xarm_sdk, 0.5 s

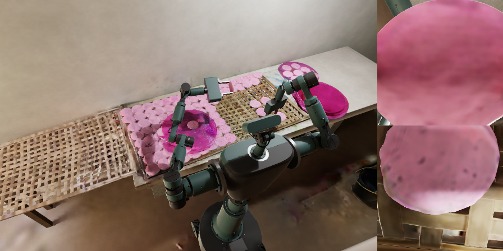R 377 -427 73, -1 1 -100, 17 -98 -1, 79. L 508 -134 302, -17 -99 0, 90 -16 41, 66. Camera -396 481 1182, 61 -23 -76, -36 -93 0
right.set_servo_cartesian([377.4, -426.6, 72.8, -179.3, 0.2, 10.1])
right.set_gripper_position(780)
left.set_servo_cartesian([507.9, -134.5, 301.6, 90.4, 65.8, -9.4])
left.set_gripper_position(648)

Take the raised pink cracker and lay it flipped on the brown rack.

right.set_servo_cartesian([377.3, -426.6, 72.7, -179.3, 0.2, 10.1])
right.set_gripper_position(788)
left.set_servo_cartesian([517.0, -133.4, 308.0, 84.1, 67.5, -14.0])
left.set_gripper_position(622)
